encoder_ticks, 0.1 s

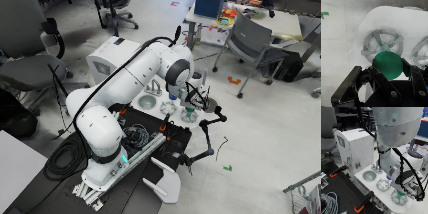R joints -21 64 4 -97 -7 166 -23, 610 -170 111, 10 1 -100, -18 98 -1, 55. Camera -208 -369 1154, 55 29 -78, 47 -88 0
1809,2774,2092,939,1964,3942,1790,55

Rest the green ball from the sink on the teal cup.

1797,2776,2104,943,1963,3937,1771,15
